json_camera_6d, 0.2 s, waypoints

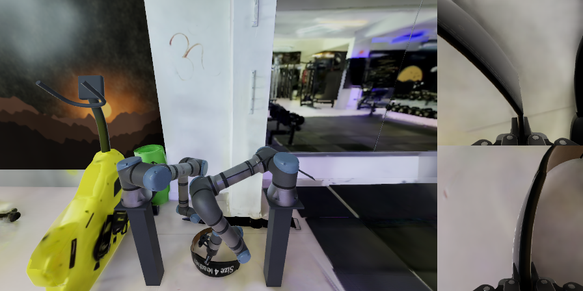R -74 775 1104, -27 90 34, 40 -22 89, 13. L -5 714 1434, 43 85 29, 24 -42 87, 7. Camera 1212, -2 -94 -34
{"right": {"position": [-0.074, 0.775, 1.104], "rotation": [-0.877, -0.373, 0.302, 0.400, -0.219, 0.890], "gripper": 0.013}, "left": {"position": [-0.005, 0.714, 1.434], "rotation": [-0.869, 0.307, 0.388, 0.240, -0.423, 0.874], "gripper": 0.007}}

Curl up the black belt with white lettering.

{"right": {"position": [-0.062, 0.761, 1.090], "rotation": [-0.931, -0.323, 0.168, 0.250, -0.232, 0.940], "gripper": 0.000}, "left": {"position": [-0.031, 0.705, 1.410], "rotation": [-0.846, 0.284, 0.452, 0.316, -0.417, 0.852], "gripper": 0.000}}
